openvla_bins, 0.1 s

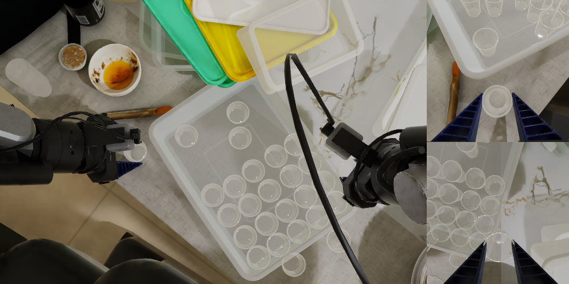R 241 48 850, -22 -2 97, 61 -78 12, 40. L -148 18 936, 64 5 76, 10 98 -15, 47. Camera 965, 0 -15 -99

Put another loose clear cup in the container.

109 118 130 128 127 125 89 128 128 128 129 129 129 99
